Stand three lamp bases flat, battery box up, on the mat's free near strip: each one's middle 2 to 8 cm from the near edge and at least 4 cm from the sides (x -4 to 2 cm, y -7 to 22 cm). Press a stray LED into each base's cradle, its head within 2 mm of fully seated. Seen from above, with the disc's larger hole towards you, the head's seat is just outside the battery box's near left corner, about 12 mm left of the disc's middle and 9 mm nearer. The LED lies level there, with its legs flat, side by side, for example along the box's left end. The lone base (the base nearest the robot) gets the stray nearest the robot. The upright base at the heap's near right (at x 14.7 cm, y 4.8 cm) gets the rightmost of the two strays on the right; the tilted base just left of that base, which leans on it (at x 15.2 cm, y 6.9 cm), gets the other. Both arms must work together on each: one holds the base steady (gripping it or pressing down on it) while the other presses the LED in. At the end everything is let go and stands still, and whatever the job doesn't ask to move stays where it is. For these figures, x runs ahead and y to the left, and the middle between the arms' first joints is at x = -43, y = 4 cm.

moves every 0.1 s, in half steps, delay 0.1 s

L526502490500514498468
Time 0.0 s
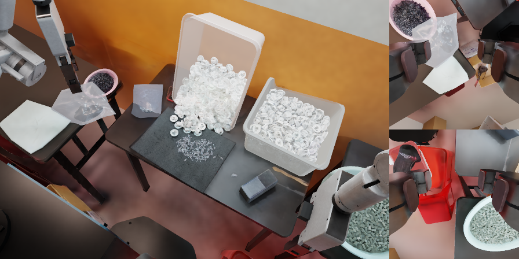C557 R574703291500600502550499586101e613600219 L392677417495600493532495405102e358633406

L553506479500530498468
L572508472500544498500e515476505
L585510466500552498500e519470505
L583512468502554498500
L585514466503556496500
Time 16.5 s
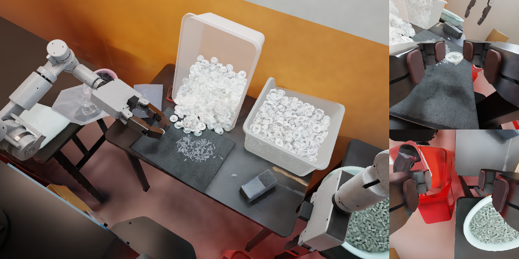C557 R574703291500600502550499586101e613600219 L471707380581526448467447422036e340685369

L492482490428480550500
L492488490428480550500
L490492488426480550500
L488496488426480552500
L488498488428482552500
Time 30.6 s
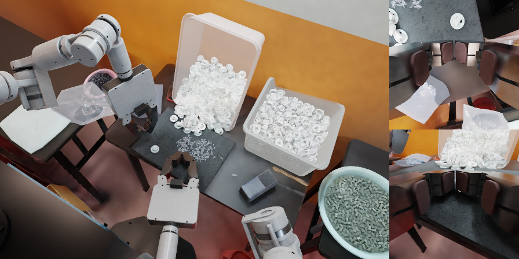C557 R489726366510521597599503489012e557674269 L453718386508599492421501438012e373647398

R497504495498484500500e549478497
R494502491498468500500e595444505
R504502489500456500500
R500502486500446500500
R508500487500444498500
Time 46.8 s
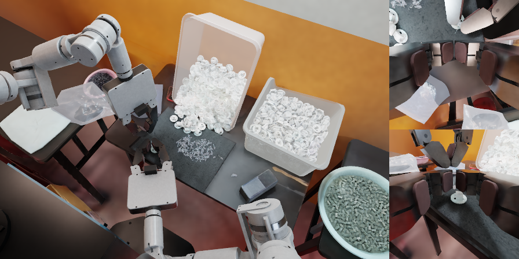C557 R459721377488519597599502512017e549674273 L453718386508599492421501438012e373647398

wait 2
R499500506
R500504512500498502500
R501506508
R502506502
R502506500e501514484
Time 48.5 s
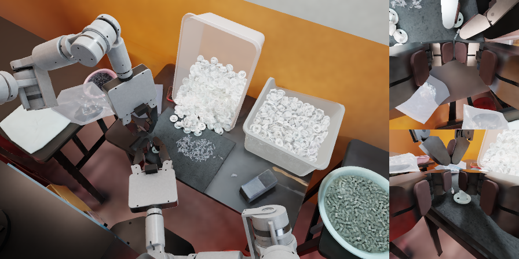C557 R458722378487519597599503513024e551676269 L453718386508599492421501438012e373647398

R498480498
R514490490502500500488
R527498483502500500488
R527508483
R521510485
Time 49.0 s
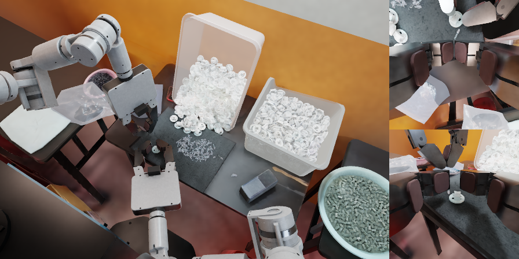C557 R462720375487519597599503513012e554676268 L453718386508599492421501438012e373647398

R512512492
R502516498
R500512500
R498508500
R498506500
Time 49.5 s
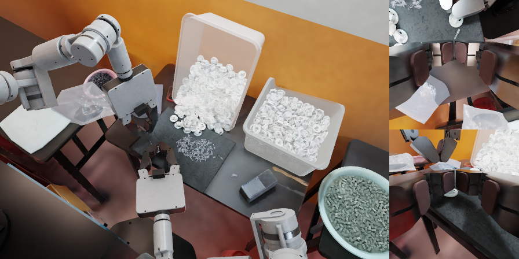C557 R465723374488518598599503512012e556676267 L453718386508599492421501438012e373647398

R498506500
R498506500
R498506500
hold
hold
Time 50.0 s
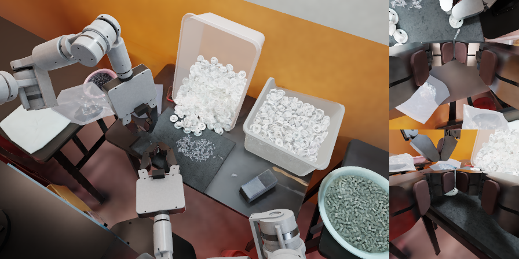C557 R465723375487517598599504512012e555677267 L453718386508599492421501438012e374647398

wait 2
R498498500 L500492500
L500484498
R499500496 L501476496
R499500492 L501472496e516502493
R501500484 L503472494e518506491
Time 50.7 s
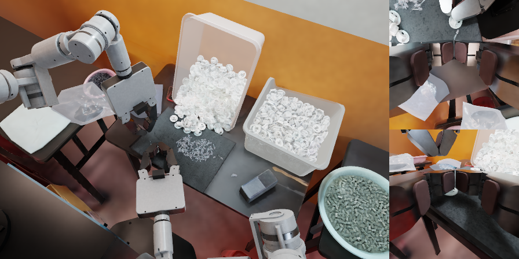C557 R465723374487518598599504512012e555677266 L453713386508599492421501438012e375645398

R504500478 L506472489
R502500476 L502482490
R502500476 L501488494
R501500482 L501494496
R500502488
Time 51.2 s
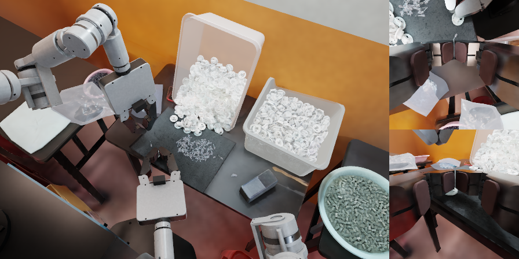C557 R466723368487518598599504512012e557678265 L454709383508599492421501438012e378645397

R501496494
R500490498
R498484500 Le503512492
R498480500 Le503512492
R495480505500490500500
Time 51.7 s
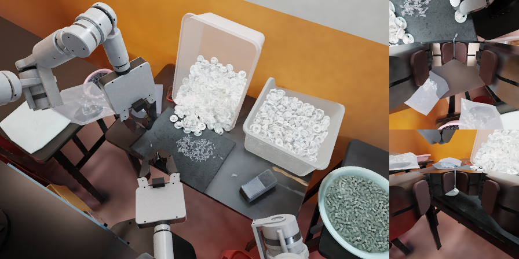C557 R465721366487519597599504513012e560675265 L454709384508599492422501438012e379646397

R492480511498480500500
R490482521500474498500
R483482529500472500500
R482486535500474498500
R479488537502474498500
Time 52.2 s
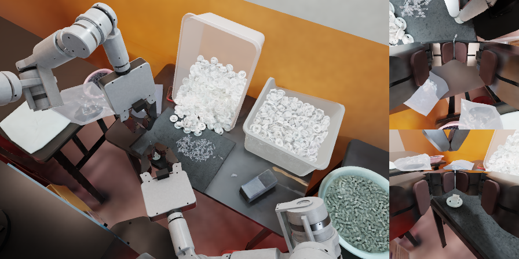C557 R460718372464520591593505535012e572661272 L454709383508599492421501438012e379646397

R482496533502476498500
R485500528500478498500
R491504519500488498500
R496506513502496498500
R493510505
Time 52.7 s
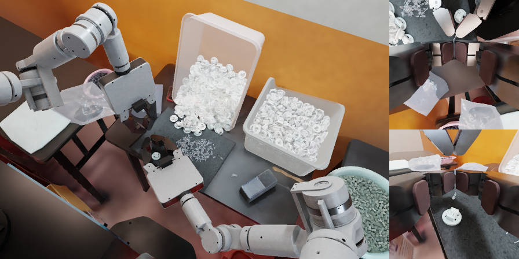C557 R457719378451520585587504549012e577648277 L454709383508599492421501438012e379646396

R498508502 Le503510494
R498504498 Le503510494
hold
hold
hold
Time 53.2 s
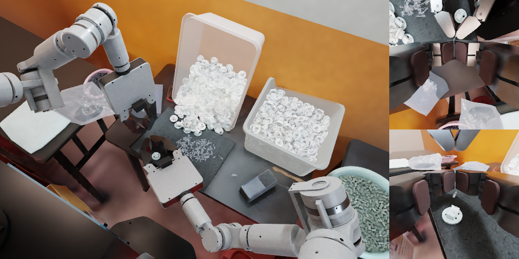C557 R457720378451520585587504549012e576649278 L454709384508599492421501438012e379647396

hold
hold
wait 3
R500502502500504500522
R499506504500508500522
R498512502500504500505
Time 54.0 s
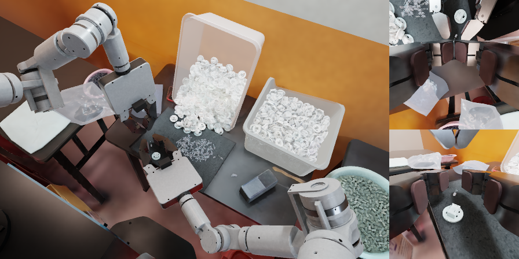C557 R457721378453520586588503547035e575651277 L454709383508599492421501438012e380647396

R496518499
R500518502
R500516500
R500514500
R498510500
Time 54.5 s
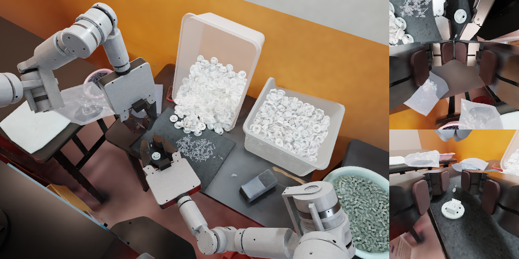C557 R457724379454520586588503547033e573654277 L454709383508599492421501438012e380647396

R500508500
R500508500
R500504500
R500504498
R500506500
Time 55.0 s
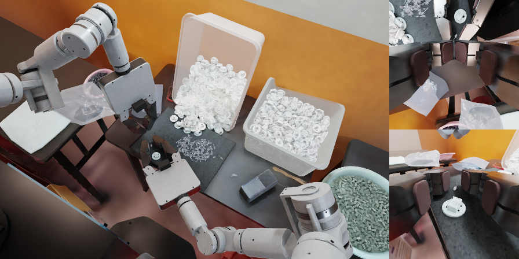C557 R456725379454519587588504547032e572655276 L454709383508599492421501438012e380647396

R500506500
R502508498
hold
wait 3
R503500494
R503498492
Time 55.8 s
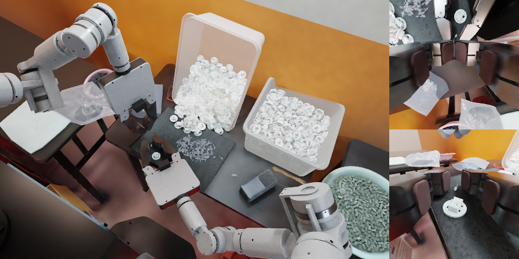C557 R456725379454519587588504547031e572655276 L454709383508599492421501438012e380647396

R505500493
R505500493
R503502494
hold
hold
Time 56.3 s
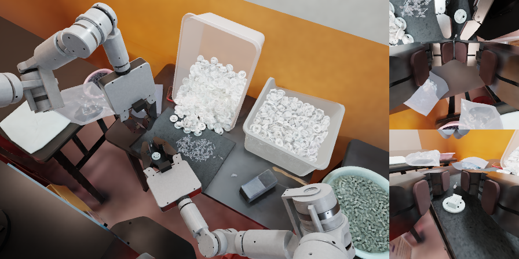C557 R457725378454519586588504547032e573655276 L454709383508599492421501438012e380647396

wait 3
R500502500500500500492
R500502502500500500492
hold
hold
R500498500500500500495
R500498500500500500495
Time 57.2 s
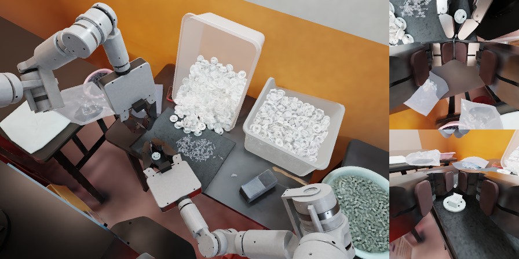C557 R457725377453519586588504547017e573655276 L454709383508599492421501438012e380647396

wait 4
R502498500
hold
R500498500
hold
R500496500
R500494500
R500494500
R500494500
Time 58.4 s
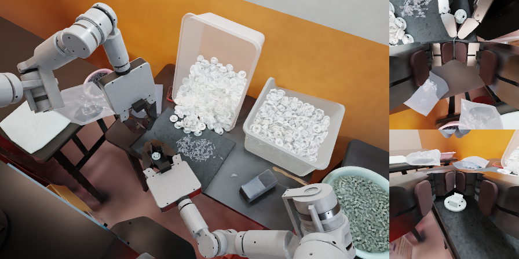C557 R457725377453520586588504547017e574654276 L454709383508599492421501438012e380647396

R500490500
R500484500
R500480500
R500480500
R500488502
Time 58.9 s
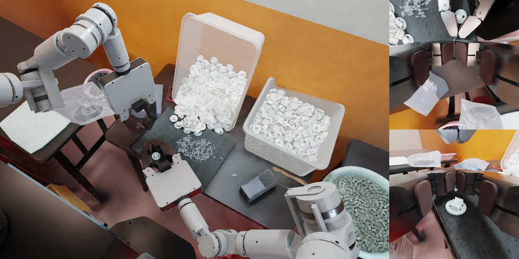C557 R457722376453520586588504547017e575653276 L454709383508599492421501438012e380647396

R500496502
hold
hold
R499500504495502505516
R499500508492504511516
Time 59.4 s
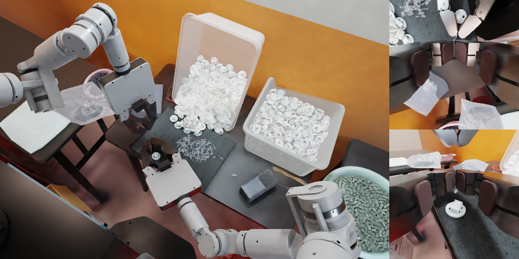C557 R457721377454521586588506546029e575652276 L454709383508599492421501438012e380647396

R498504510497502508500
R499510508
R499512504
R498514500
R500514500
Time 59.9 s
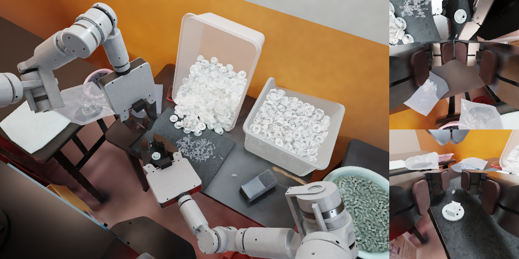C557 R457723379454520586589509545033e574653276 L454709383508599492421501438012e380647396

R500514500
R500512500
R500510500
R500506500
R500504500
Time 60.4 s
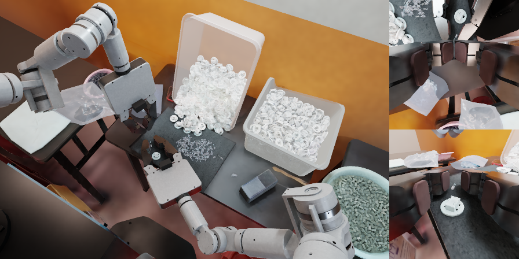C557 R457725379454520587589510545032e573655276 L454709383508599492421501438012e380647396

R500504500
R500504500
hold
hold
hold
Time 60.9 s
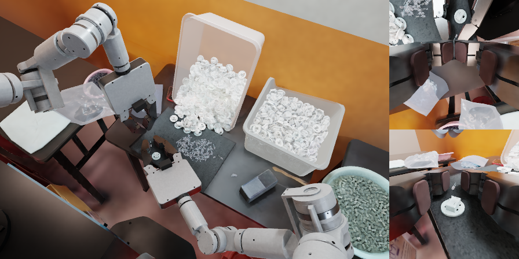C557 R457725380454519587589510545032e573655276 L454709383508599492421501438012e380647396

hold
R499502496
R499502494
R499502496500500500492
R499502496500500500492
R499500496
R498500498
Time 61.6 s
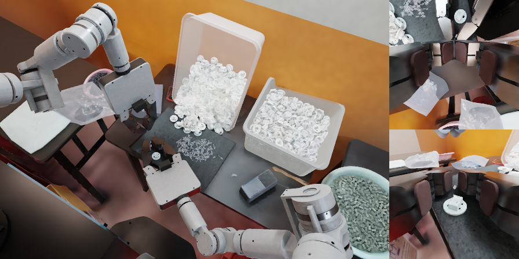C557 R457725379454519587589510545022e573656276 L454709383508599492421501438012e380647396

R498502498500500498496
R498500498500500498495
R500500500
hold
hold
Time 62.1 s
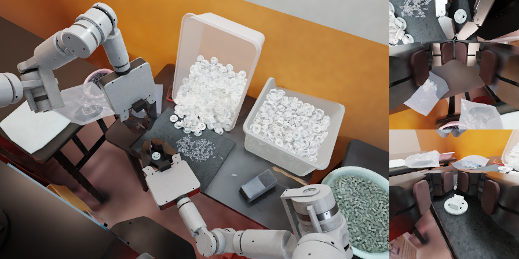C557 R456725378454520587589509545017e573656276 L454709383508599492421501438012e380647396

R498498498
hold
R500498500
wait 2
R500496500
R500494500
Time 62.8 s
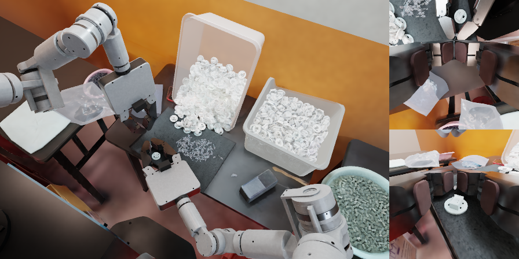C557 R456725378454520587589509545017e573656276 L454709383508599492421501438012e380647396

R500494500
R500494500
R500490500
R498484500
R500480500
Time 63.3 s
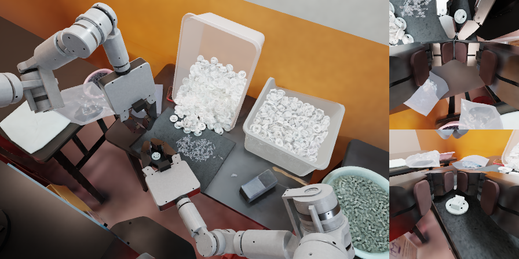C557 R456724377454521586589509545017e573655276 L454709383508599492421501438012e380647396

R500480500
R500488500
R500496500
hold
hold
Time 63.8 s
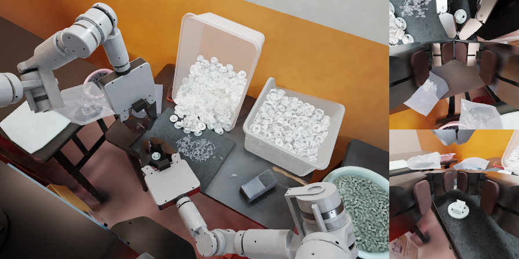C557 R456722377454521586589509545017e575653276 L454709383508599492421501438012e380647396

R500488498
R503480494
R507480485502498500500
R510482475
R513490472502500498500
R512498470503498496500
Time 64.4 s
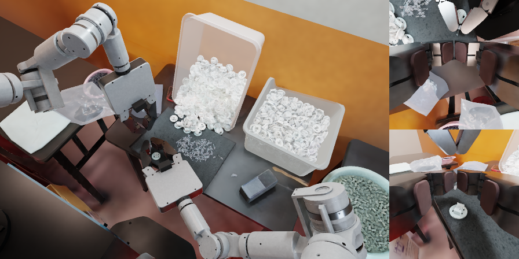C557 R458717373453519586588508546017e578651275 L454709383508599492421501438012e380647396

R508506479
R503510492
R500512498
R500512498
R502508500
